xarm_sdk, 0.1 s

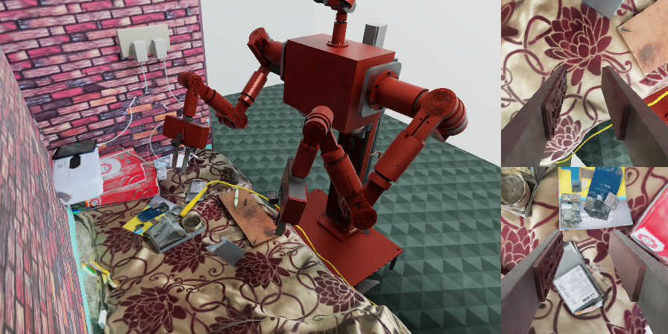R 501 -207 147, 38 15 -91, 42 -91 3, 38. L 407 247 173, 16 -13 -98, -64 -77 0, 28. Camera 819 717 793, -46 -68 -56, -83 56 0
right.set_servo_cartesian([501.2, -206.5, 147.3, 178.2, -24.0, 25.7])
right.set_gripper_position(341)
left.set_servo_cartesian([406.9, 246.8, 173.2, -179.9, -11.9, -40.1])
left.set_gripper_position(254)

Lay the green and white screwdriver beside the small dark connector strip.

right.set_servo_cartesian([479.4, -211.5, 151.1, 179.9, -22.0, 24.9])
right.set_gripper_position(348)
left.set_gripper_position(253)
